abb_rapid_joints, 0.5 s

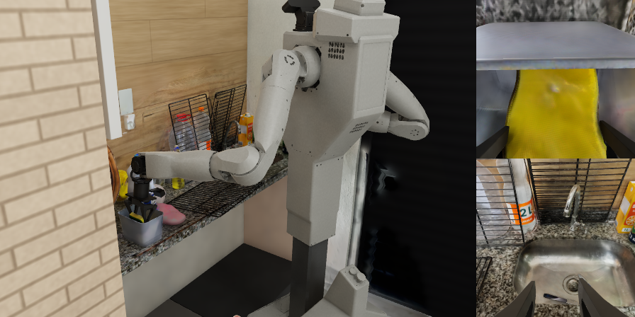R joints 34 -40 10 141 -30 -23 -18, 387 -164 300, 90 31 -32, 33 -95 0, 34. L joints -40 39 39 -94 -50 -9 79, 194 729 95, -6 17 -98, -96 -28 1, 67. Torso joints -109. Base. Camera -1160 1261 850, 76 -56 -34, -59 -81 0
T_ROB_R: MoveAbsJ [34.0,-39.5,10.4,140.8,-30.4,-22.7,-18.0], vmax, fine, tool0;
T_ROB_R: g_MoveTo 34.2;
T_ROB_L: MoveAbsJ [-40.3,38.9,38.9,-94.2,-49.9,-8.5,79.2], vmax, fine, tool0;
T_ROB_L: g_MoveTo 66.8;
Set_torso [-109.0];
Set_base [0.0,0.0,0.0];

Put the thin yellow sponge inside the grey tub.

T_ROB_R: g_MoveTo 35.3;
T_ROB_L: MoveAbsJ [-40.3,38.9,38.9,-94.2,-49.9,-8.7,79.1], vmax, fine, tool0;
T_ROB_L: g_MoveTo 83.6;
